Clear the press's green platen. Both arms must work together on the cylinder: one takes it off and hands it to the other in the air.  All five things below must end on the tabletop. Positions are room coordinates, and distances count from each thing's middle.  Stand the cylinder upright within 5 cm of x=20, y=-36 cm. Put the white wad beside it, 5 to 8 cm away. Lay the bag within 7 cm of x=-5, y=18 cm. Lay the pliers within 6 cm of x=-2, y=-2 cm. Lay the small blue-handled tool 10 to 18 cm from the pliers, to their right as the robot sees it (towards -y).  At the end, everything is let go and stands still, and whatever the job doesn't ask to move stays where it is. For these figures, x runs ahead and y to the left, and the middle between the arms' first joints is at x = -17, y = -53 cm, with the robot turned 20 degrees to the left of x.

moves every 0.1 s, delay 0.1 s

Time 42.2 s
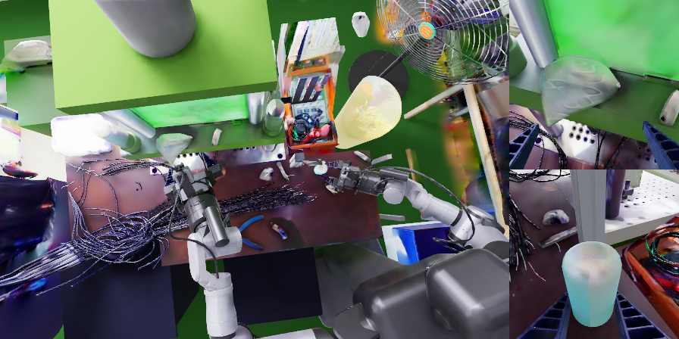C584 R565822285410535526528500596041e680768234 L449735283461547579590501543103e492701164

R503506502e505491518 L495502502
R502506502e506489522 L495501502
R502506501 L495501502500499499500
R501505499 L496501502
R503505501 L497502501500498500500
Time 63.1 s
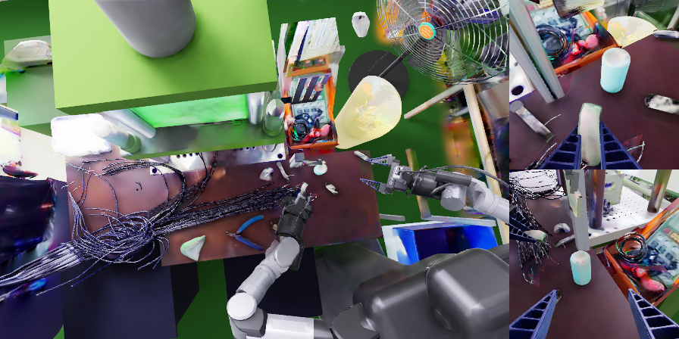C584 R599791282410535526528500596069e717743232 L551811267535553577591500459018e496727174

L527517509
L524518509500502500500
L514512506
L507513504
L507516503
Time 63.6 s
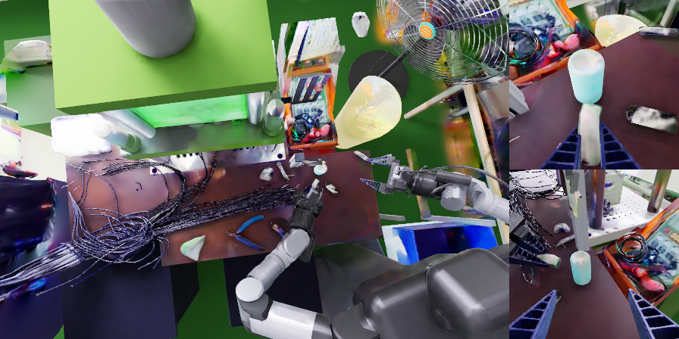C584 R599791282410535526528500596069e717743232 L561818271537553576590500456018e501736181

L506516501
L503512502
L503508501
L502507500
L500507500
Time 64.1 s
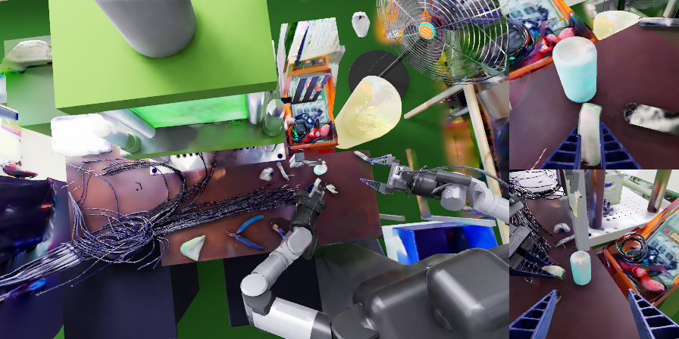C584 R599791282410535526528500596069e717743232 L564824272537553576590500456018e504742181

L500507500
L500506500
L500506500
L499506500
L500505500
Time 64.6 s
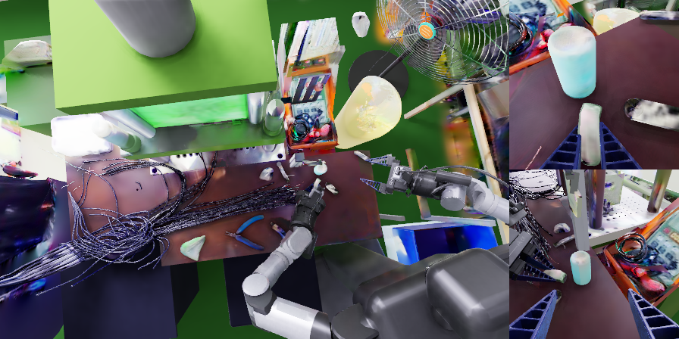C584 R599791282410535526528500596069e717743232 L564827272537553576590500456018e505744181

L500504500
hold
hold
hold
hold
L500500500500501500518
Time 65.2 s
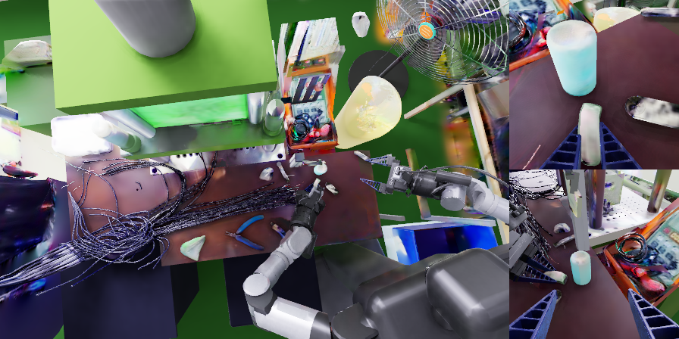C584 R599791282410535526528500596069e717743232 L564828272537553576590500456021e505745181

L500500500500501500518
L499500500500500500511
hold
hold
hold
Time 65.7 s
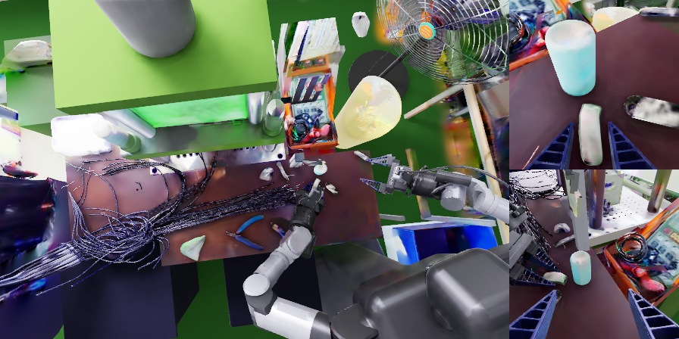C584 R599791282410535526528500596069e717743232 L564828272538553576590500456035e504743180

hold
L497491494
L494481488
L493468484
L494459481
L497463485
L500471490
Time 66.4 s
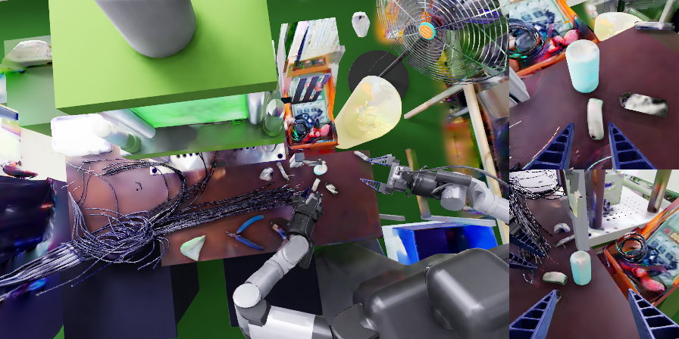C584 R599791282410535526528500596069e717743232 L559813264537553576590500456035e498733176

L501484495
L501495499
hold
hold
hold
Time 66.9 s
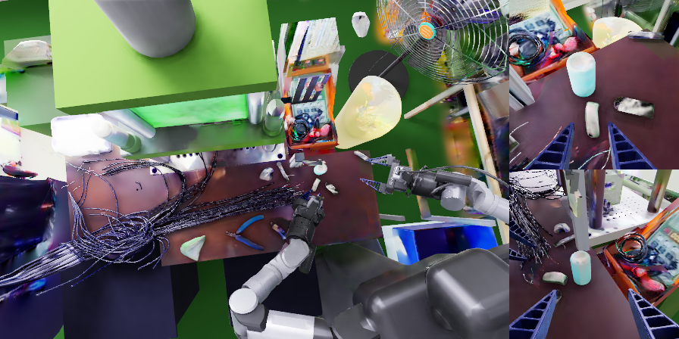C584 R599791282410535526528500596069e717743232 L559809263538553576590500456035e496728175

hold
hold
hold
hold
hold
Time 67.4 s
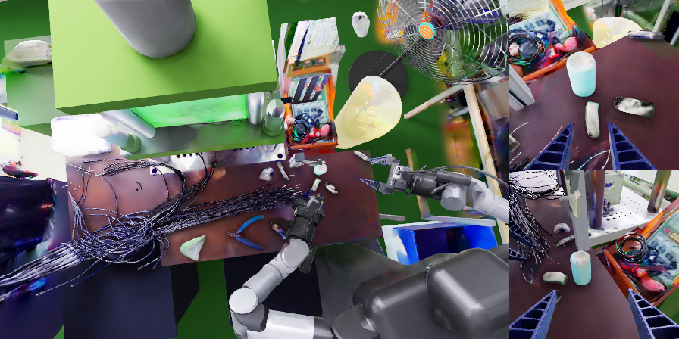C584 R599791282410535526528500596069e717743232 L559809263538553576590500456035e496728175

hold
hold
hold
hold
hold
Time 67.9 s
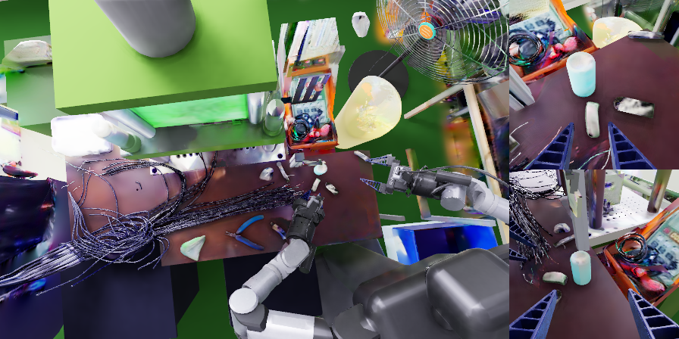C584 R599791282410535526528500596069e717743232 L559809263538553576590500456035e496728175

done
